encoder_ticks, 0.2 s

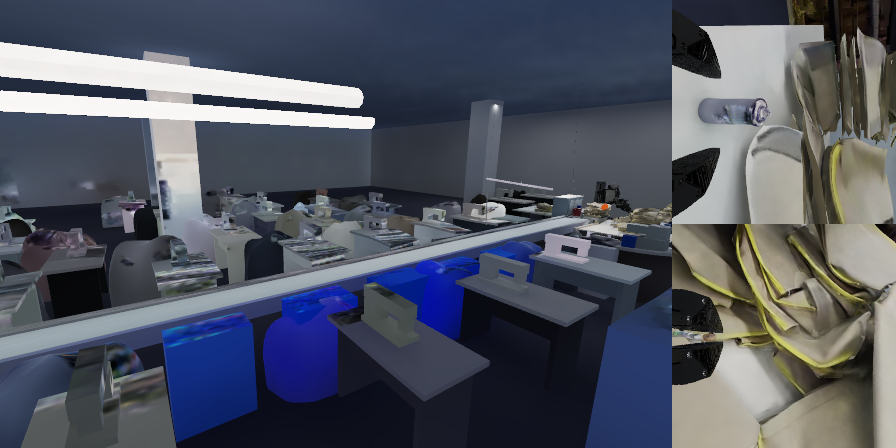R joints -30 -27 21 -107 -108 43 -68, 556 -107 235, 62 27 -74, -11 -90 -43, 8. L joints 64 42 10 -90 49 -43 -12, 225 491 94, 95 -6 -30, -6 -100 0, 70. Camera 5517 -7418 1355, -95 23 -21, 23 97 0
1710,1738,2283,830,816,2542,1276,8,2777,2523,2163,1019,2600,1557,1906,70

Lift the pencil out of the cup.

1740,1708,2341,781,683,2541,1349,5,2777,2523,2163,1019,2600,1557,1906,70
